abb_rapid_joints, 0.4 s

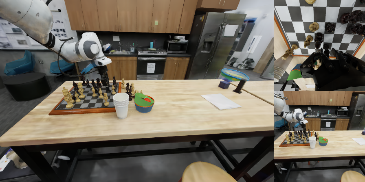R joints -10 27 -2 -97 -13 130 71, 669 -172 56, 3 -20 -98, 96 26 -3, 44. Camera 36 -457 413, 86 11 -50, 14 -99 3
MoveAbsJ [-9.6,27.1,-1.9,-97.1,-13.4,129.7,71.0], vmax, fine, tool0;
g_MoveTo 44.2;

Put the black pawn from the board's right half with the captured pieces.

MoveAbsJ [-10.2,26.6,-1.7,-99.3,-13.5,132.5,69.8], vmax, fine, tool0;
g_MoveTo 43.7;
